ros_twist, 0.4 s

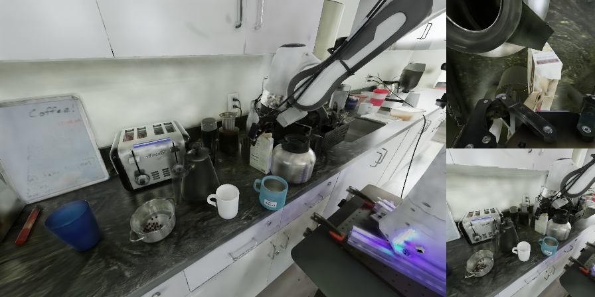R 476 195 138, 26 1 -97, -14 99 -3, 87. Camera 46 627 443, 75 -44 -49, -52 -85 -3

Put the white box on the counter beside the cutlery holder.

twist: {linear: {x: -0.003, y: -0.001, z: 0.006}, angular: {x: 0.00, y: 0.00, z: 0.00}}
gripper: {position: 0.025}
